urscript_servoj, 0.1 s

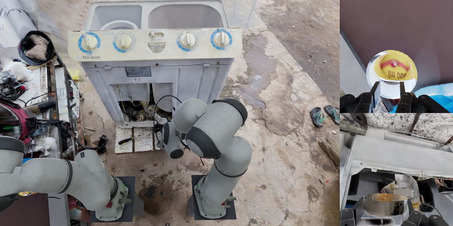R joints 51 7 -9 -156 -146 139 -9, 398 -10 236, 79 23 -57, -25 97 3, 65. L joints 115 19 -26 -133 8 148 -87, 33 790 209, 6 -3 -100, 19 98 -2, 34. Camera -175 -41 1361, 49 -1 -87, -2 -100 0
servoj([0.8947, 0.1247, -0.1526, -2.7302, -2.5426, 2.4202, -0.1641]) # right
rq_move(69) # right
servoj([1.9986, 0.3331, -0.4476, -2.3231, 0.1392, 2.5785, -1.5185]) # left
rq_move(157) # left

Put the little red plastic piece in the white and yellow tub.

servoj([0.9266, 0.2096, -0.1245, -2.6759, -2.5165, 2.2966, -0.1470]) # right
rq_move(183) # right
servoj([1.9976, 0.2875, -0.4504, -2.3261, 0.0992, 2.5416, -1.4911]) # left
rq_move(39) # left
